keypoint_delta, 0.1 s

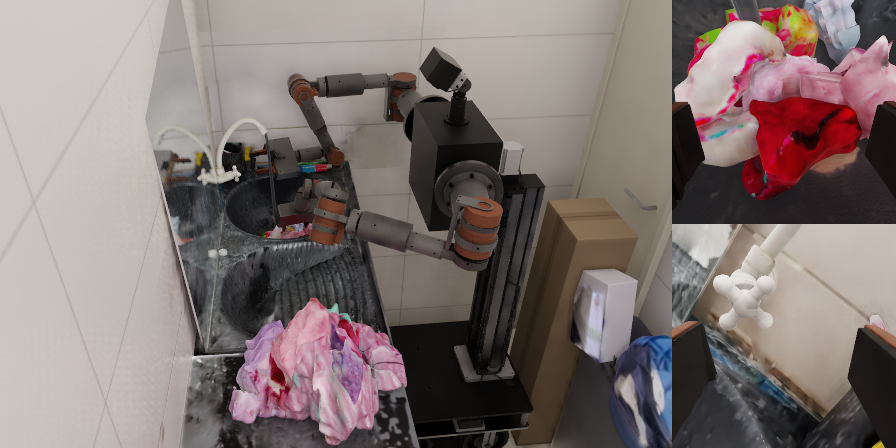R -288 1014 1869, -91 -4 -40, -31 -57 76, 61. L -143 1155 1681, -19 83 52, 94 1 33, 72. Camera 1103, 0 56 83, 100 0 0

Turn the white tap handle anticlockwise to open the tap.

R500500500502503497499497504 L499446469502507494493502492
